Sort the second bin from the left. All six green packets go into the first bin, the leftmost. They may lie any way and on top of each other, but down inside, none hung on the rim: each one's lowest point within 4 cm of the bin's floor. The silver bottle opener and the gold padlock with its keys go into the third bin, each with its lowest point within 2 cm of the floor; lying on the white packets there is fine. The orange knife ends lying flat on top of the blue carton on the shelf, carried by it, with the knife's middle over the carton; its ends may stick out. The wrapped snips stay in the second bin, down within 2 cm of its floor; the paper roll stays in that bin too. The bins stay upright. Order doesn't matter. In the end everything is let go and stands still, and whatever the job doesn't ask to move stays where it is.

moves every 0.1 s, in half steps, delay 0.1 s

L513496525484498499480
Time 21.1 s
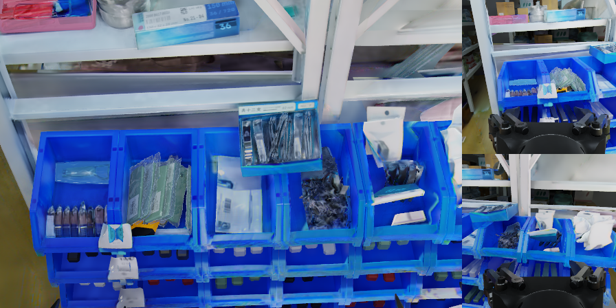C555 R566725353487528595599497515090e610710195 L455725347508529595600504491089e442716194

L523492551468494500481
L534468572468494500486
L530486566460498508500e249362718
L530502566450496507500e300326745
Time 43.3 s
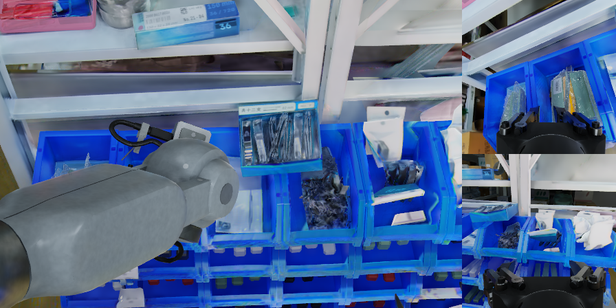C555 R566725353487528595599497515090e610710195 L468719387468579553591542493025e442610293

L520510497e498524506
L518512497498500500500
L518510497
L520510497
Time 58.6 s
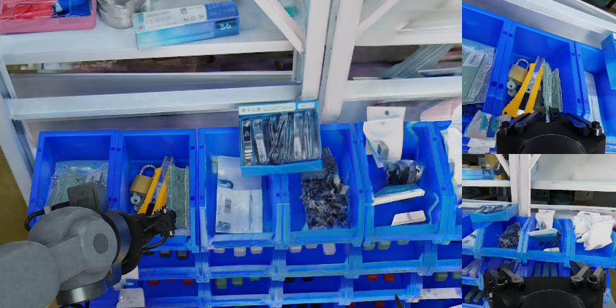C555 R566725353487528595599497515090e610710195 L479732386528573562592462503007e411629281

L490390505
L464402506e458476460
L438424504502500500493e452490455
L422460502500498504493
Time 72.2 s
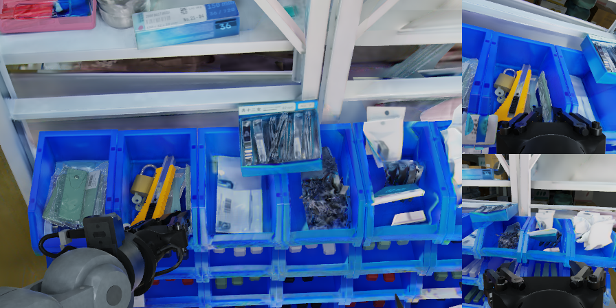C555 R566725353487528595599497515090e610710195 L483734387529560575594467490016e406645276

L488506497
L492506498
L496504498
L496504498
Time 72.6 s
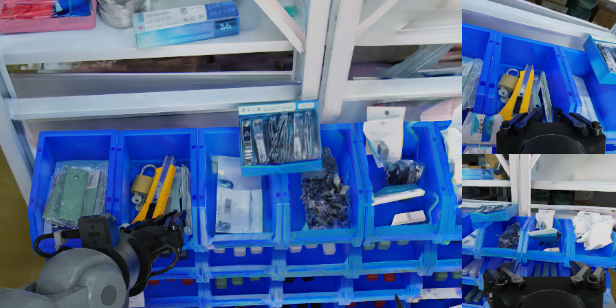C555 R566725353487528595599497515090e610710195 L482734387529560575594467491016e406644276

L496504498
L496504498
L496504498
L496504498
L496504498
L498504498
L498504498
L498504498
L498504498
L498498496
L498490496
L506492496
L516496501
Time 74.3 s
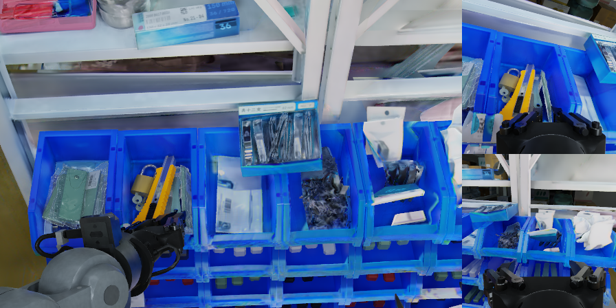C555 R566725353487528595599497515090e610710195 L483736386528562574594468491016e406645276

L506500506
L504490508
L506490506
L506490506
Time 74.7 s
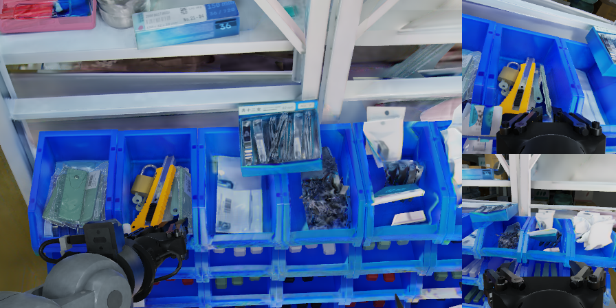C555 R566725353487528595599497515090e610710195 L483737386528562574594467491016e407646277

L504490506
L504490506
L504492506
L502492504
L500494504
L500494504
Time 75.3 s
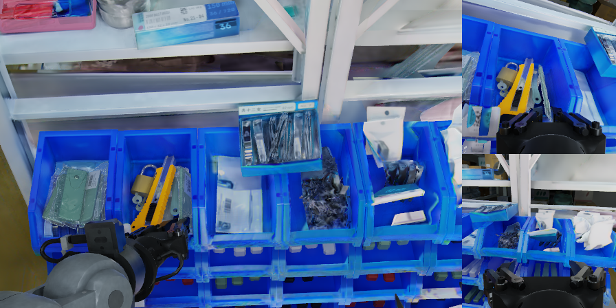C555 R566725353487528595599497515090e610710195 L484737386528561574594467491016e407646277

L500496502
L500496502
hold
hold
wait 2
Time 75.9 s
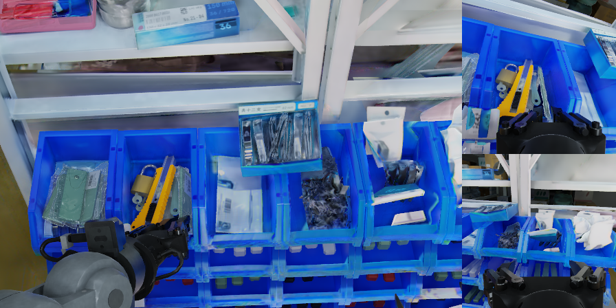C555 R566725353487528595599497515090e610710195 L484736386528561574594467491016e407646277

hold
L498500502500488498493
L498502502500478496493
L508506494500488496490
L511508491498498498492
L502506496498500500494
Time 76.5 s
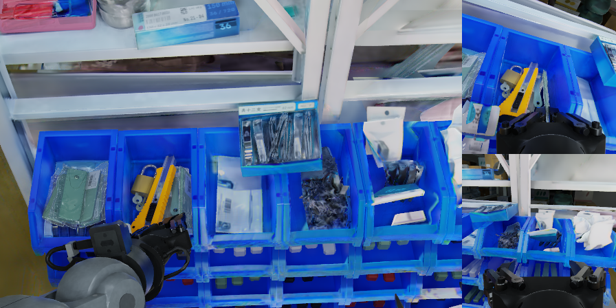C555 R566725353487528595599497515090e610710195 L483736387522560577594466500006e408647277

L502506496498500500495
L502506496500500500495
L502506496
L502506496
L502504496
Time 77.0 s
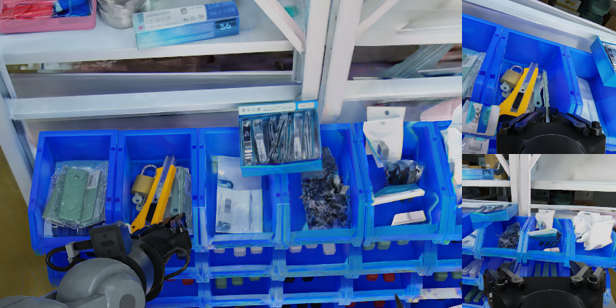C555 R566725353487528595599497515090e610710195 L483736387522559577594465500006e408646277

L502504496
L500504498
L500504498
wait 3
L498474498
L494444498
L488406503
L483378511
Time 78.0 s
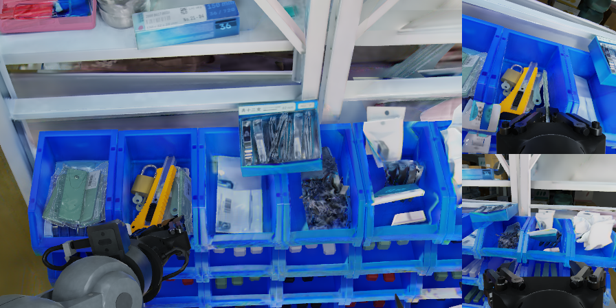C555 R566725353487528595599497515090e610710195 L482730385522562576594466500006e405643275

L459388512504500500494e458468462
L438410506502502502494e455478453
L417448507502498504494
L423468508504500506494
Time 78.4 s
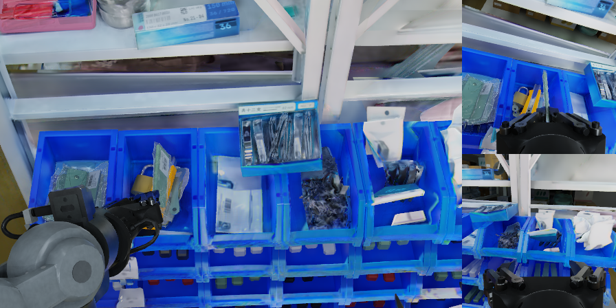C555 R566725353487528595599497515090e610710195 L471714385521562575595468500006e397638268

L428482504502502506494
L422484506500500506494
L417484509502498506494
L419482509502500506494e478506467
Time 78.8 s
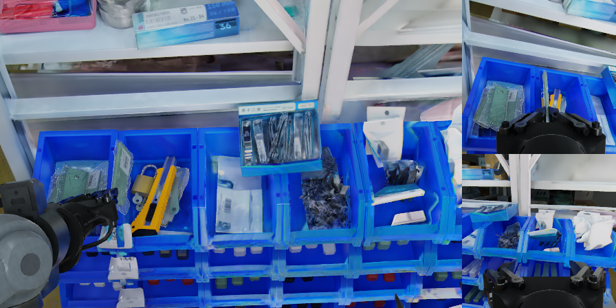C555 R566725353487528595599497515090e610710195 L457714384520564574596472498006e393637262

L434510506e483518475
L451528509502498502494
L468538502
L480530505
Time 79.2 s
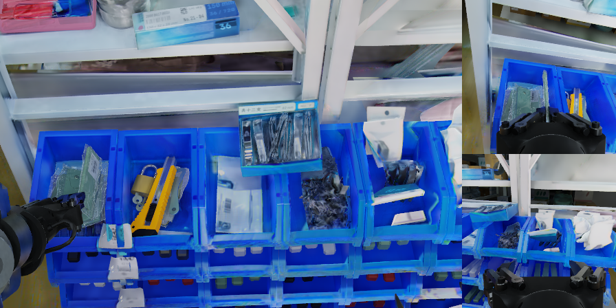C555 R566725353487528595599497515090e610710195 L447720384519565573597475498006e391639259

L492524508
L498520506
L498512508
L498508508
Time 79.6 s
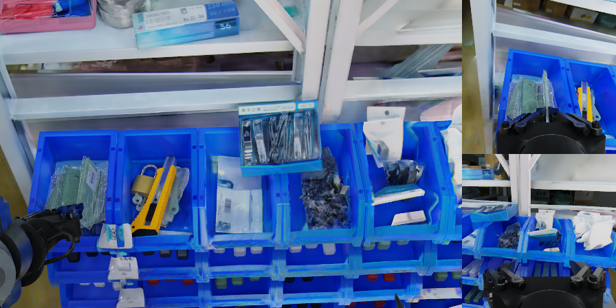C555 R566725353487528595599497515090e610710195 L447726384518565573597475498006e391641259

L498506508
L498506508
L496504508
L496506506
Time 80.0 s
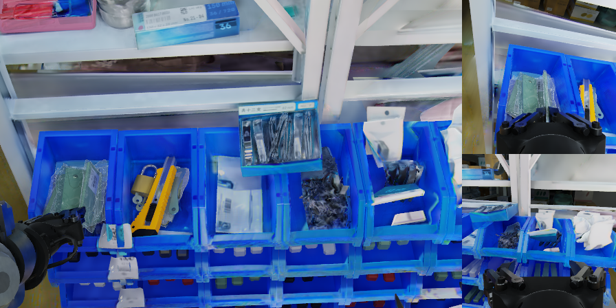C555 R566725353487528595599497515090e610710195 L447728385518565574597475498006e392642260

L498506504
L498504502
L496502500
L496502500
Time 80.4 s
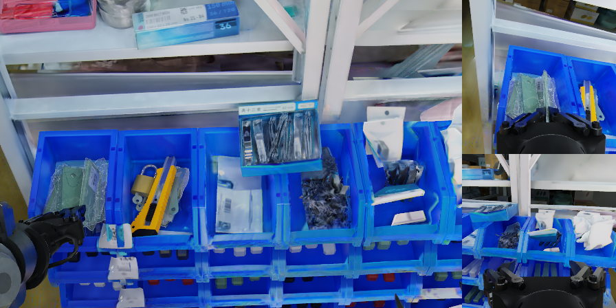C555 R566725353487528595599497515090e610710195 L447728385518564574597475498006e392642260

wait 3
L498500500500500502536
L498498500500500502536
L500454492500498502529
L505406486500498504510
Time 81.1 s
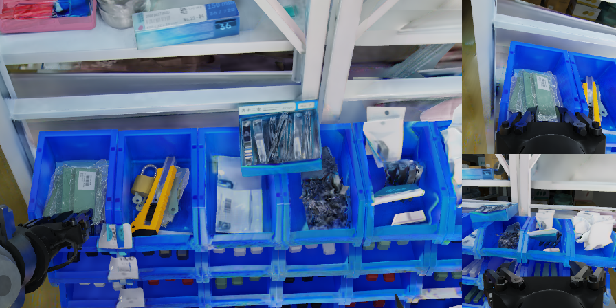C555 R566725353487528595599497515090e610710195 L446729383516567572597477500040e393641261

L540410500499498512500
L571442514497498520500
L581470513495500518500e541500556
L571476516495498516500e543506555
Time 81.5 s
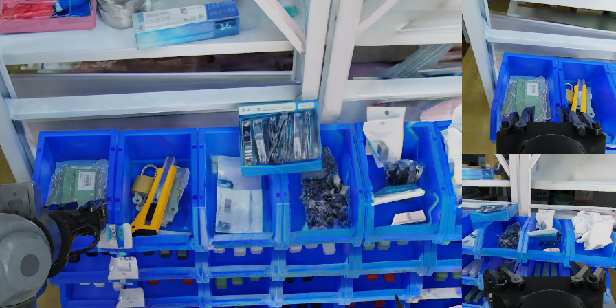C555 R566725353487528595599497515090e610710195 L455719383506571570599489502041e396637266

L563488516495496516500
L565490514495498514500
L537488512498498508500
L525492513
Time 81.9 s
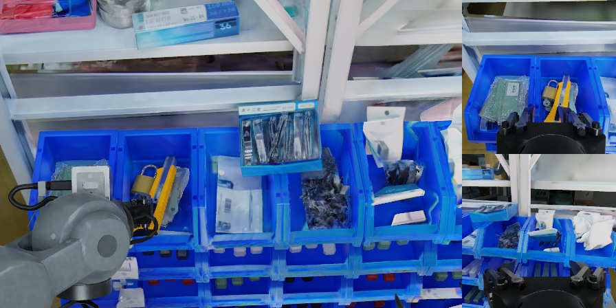C555 R566725353487528595599497515090e610710195 L466720383498575566600499504041e404638275

L521498511
L526504507
L522504507
L516500509
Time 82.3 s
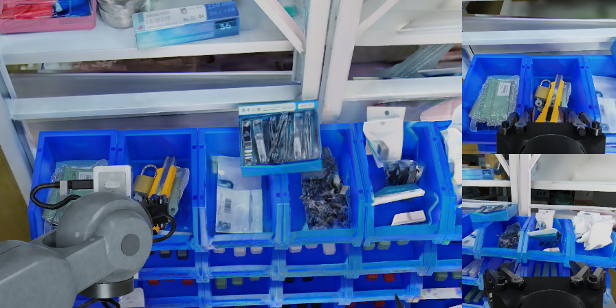C555 R566725353487528595599497515090e610710195 L470722384497575566600500504041e407639278

L514498507
L512498507
L514498507
L514500507
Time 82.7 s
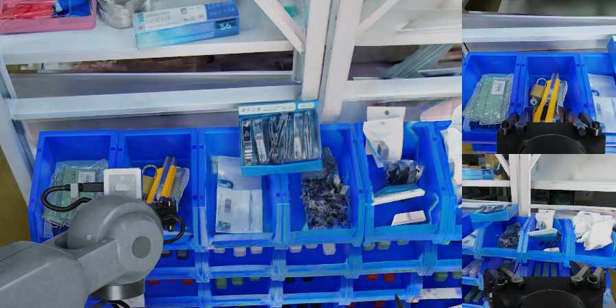C555 R566725353487528595599497515090e610710195 L472723385497575566600499505041e409640279

L510496507
L504492506
L500488506
L500488506
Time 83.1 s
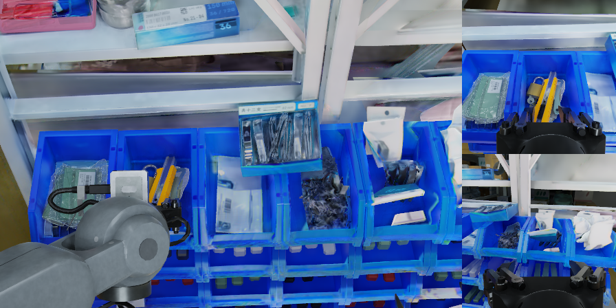C555 R566725353487528595599497515090e610710195 L473724385497575566600499505041e410641280

L502490504
L502492504
L500494502
hold
hold
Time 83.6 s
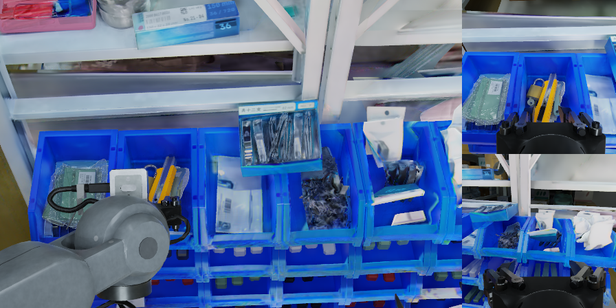C555 R566725353487528595599497515090e610710195 L473723385497574567600499505041e410641280

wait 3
L501522520
L500542536500500496500
L497538526
L489538519
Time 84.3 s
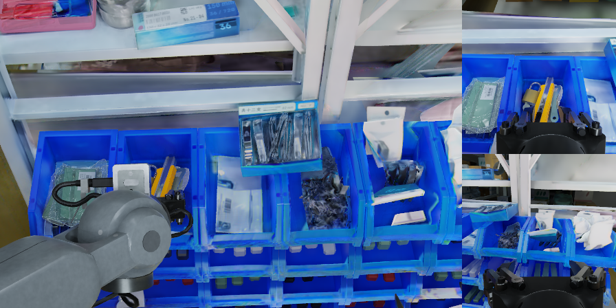C555 R566725353487528595599497515090e610710195 L473727390499574567600497505041e413643282

L499536524
L499540522498500498500
L495530516
L493526510
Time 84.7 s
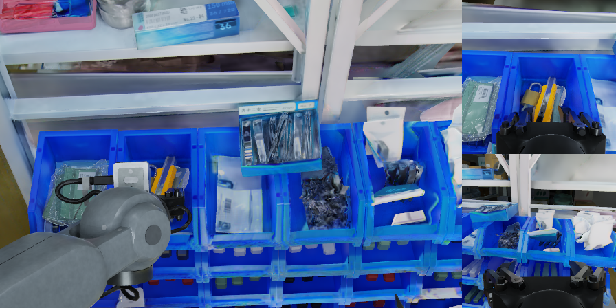C555 R566725353487528595599497515090e610710195 L473732395500574567600496505041e415646283

L500526504
L500524498e504520498
L498520498e502518498
L500520500
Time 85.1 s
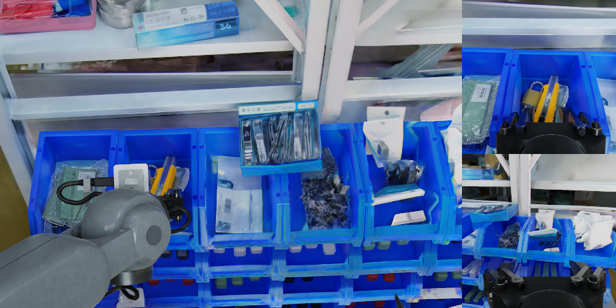C555 R566725353487528595599497515090e610710195 L473735395500574567600496505041e417648284

L498520502
L502516500
L506512496498504492500
L512510497501508486500
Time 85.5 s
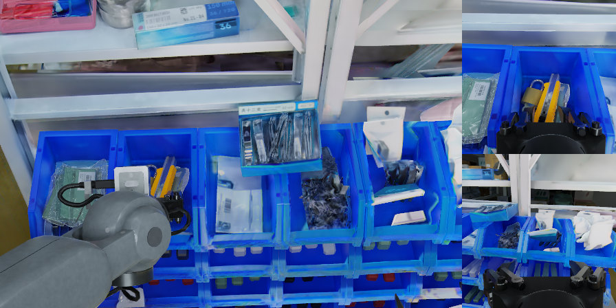C555 R566725353487528595599497515090e610710195 L474737396502574567600494503041e417649284

L502512496498504492500
L500510494
L504506496
L502506496
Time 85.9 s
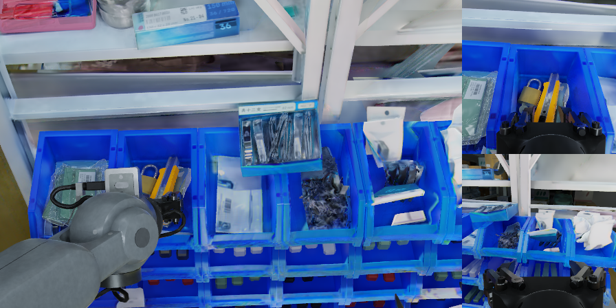C555 R566725353487528595599497515090e610710195 L474738396506574567600490502041e416650283

L502506496
L504506496
L502506496
L502506496
L502504496
L502504498
L502504498
L500504498
L500504498
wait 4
L500502498500500500460
L500502498500500500460
L502502498500500500465
L502502498500500500465
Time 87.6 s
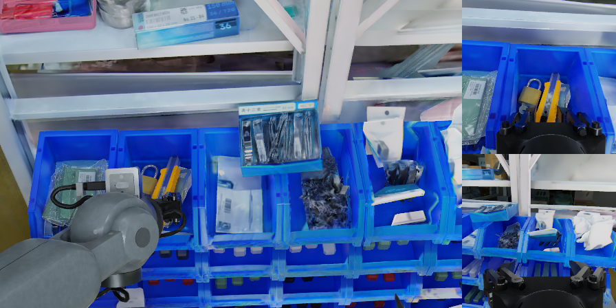C555 R566725353487528595599497515090e610710195 L474738396506574567600490502036e416650283

L502500498500502500465
hold
hold
hold
hold
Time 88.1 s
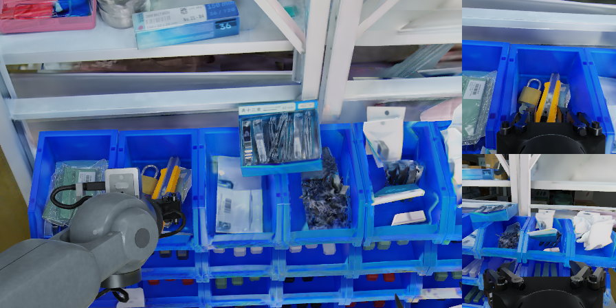C555 R566725353487528595599497515090e610710195 L474738396506574567600490501036e415649283

L500496500503512510490
L500490500507524520490
L498486500515526521490
L498482502523524515466
L496480502532514506467
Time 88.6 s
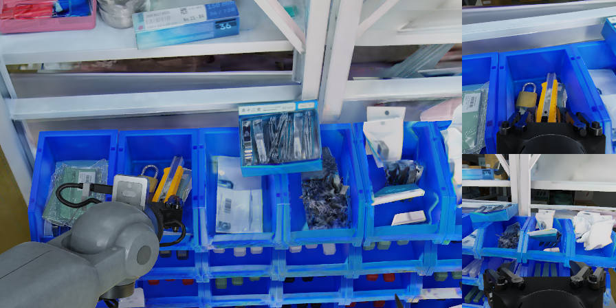C555 R566725353487528595599497515090e610710195 L475737396510567573599504484033e414648281

L496480502538506500468
L498480502540502498490
L500478502538502498490
L500454502522502497490e479516479
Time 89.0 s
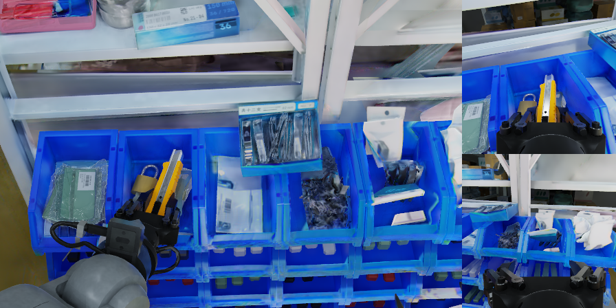C555 R566725353487528595599497515090e610710195 L475734396513545588598508482032e409651277

L498430502508500498490e475494479
L502394502
L506370504502500500490
L505352520500500500490
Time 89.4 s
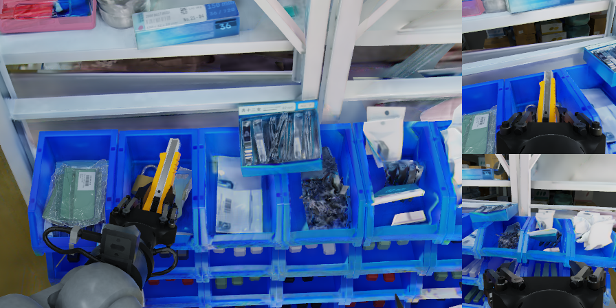C555 R566725353487528595599497515090e610710195 L476721393513546588598508481030e405649274

L504348534500500502490e490456497
L506350538500498504490e498464504
L504352536498498502490
L506352538498498502490
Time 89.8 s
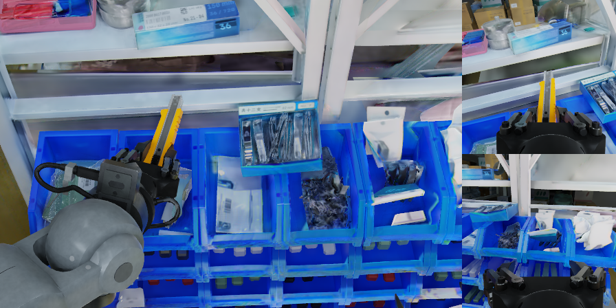C555 R566725353487528595599497515090e610710195 L478697396512552585597510480030e405640275

L502350544498498504490
L500376570496498504490
L499396594494496504490
L488434600494494504490
